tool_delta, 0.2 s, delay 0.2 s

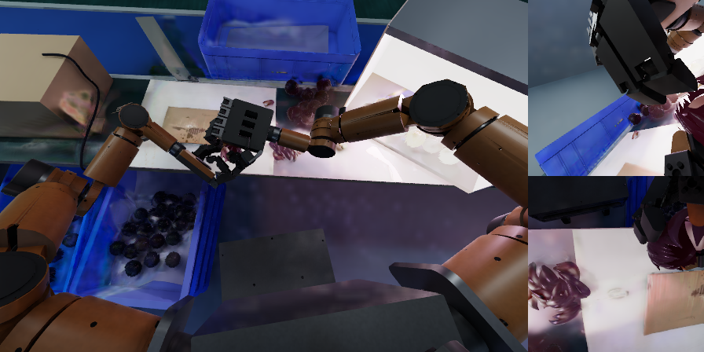R -121 607 346, -28 96 4, 63 22 -74, 36, tips -97 -78 145, -95 -112 145, -69 -129 147, -37 -90 42, -19 -109 35. L -102 657 361, 64 4 76, 76 -14 -63, 44, tips -95 72 151, -111 132 146, -78 141 146, -36 90 43, -18 109 35. Base. Head 20 45. Camera 742, 1 93 38, 100 -1 0

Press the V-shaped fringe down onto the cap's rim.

R498497501500500500499t500500500i499499500m500499500r500500500l500500500 L500500500500500500498t500500500i500500500m500500500r500500500l500500499 B500500500 E500499
